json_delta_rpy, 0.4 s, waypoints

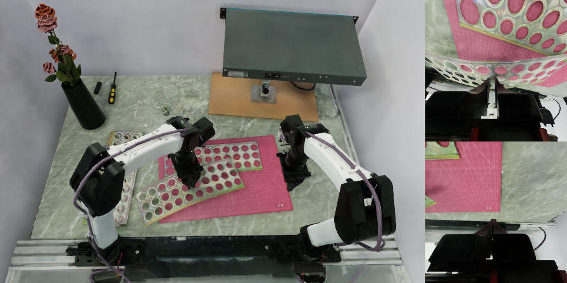R 188 -264 81, -1 -1 -100, 9 -100 1, 0. L 199 60 82, -2 3 -100, 37 -93 -4, 10. Camera -170 6 949, 52 -2 -85, -2 -100 1

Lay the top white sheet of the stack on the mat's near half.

{"right": {"position": {"x": -0.1, "y": 0.0, "z": 0.0}, "rotation": {"roll": 0.0, "pitch": 0.0, "yaw": 0.1}}, "left": {"position": {"x": -10.2, "y": -79.8, "z": 4.2}, "rotation": {"roll": -1.2, "pitch": -0.8, "yaw": -16.7}, "grip": 0.00}}
